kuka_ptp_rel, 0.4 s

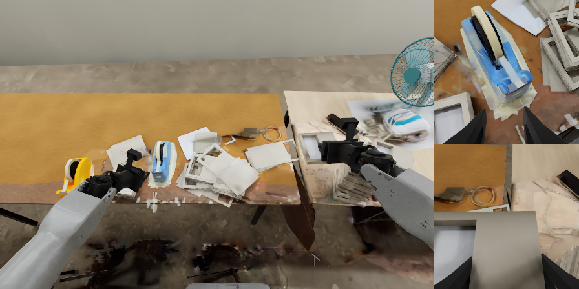R joints 2 -52 19 114 -69 -36 -35, 563 -316 282, 75 3 -67, 4 -100 0, 60. L joints -9 46 -13 -96 32 32 13, 530 348 139, 61 -29 -73, -43 -90 0, 35. Torso joints -37. Base. Head 0 56. Camera 159 61 887, 56 0 -83, 0 -100 0

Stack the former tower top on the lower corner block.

R: PTP_REL {A1 -4.15, A2 2.11, A3 6.70, A4 -2.28, A5 5.34, A6 0.13, A7 4.93}
R: GRIP(19.7)
L: PTP_REL {A1 2.71, A2 -0.41, A3 -3.08, A4 -1.78, A5 -1.38, A6 2.40, A7 0.75}
L: GRIP(35.8)
